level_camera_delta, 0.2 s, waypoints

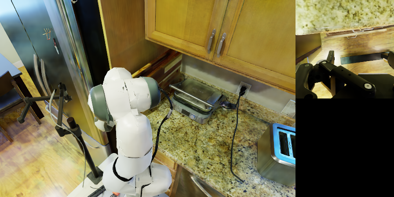R -168 978 731, 26 96 11, 69 -11 -71, 85. Camera 1051, -1 70 71, 100 1 0

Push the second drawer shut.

R504470484498497501499
